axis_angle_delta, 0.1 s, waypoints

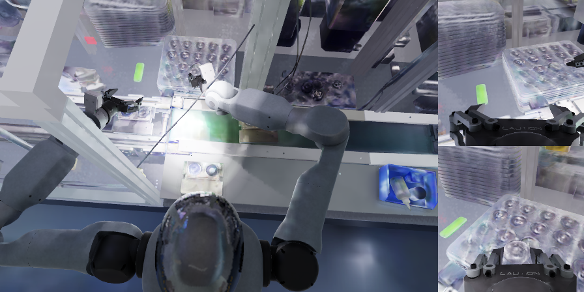R 693 104 74, 70 37 -61, 47 -88 0, 43. L 541 326 137, 78 -21 -59, -27 -96 -2, 101. Camera 23 -21 1061, 34 1 -94, 6 -100 2

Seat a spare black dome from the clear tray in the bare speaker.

right position: 0.0 0.2 0.2; rotation: 0.73 0.51 -0.45 0.5; gripper: 3.7
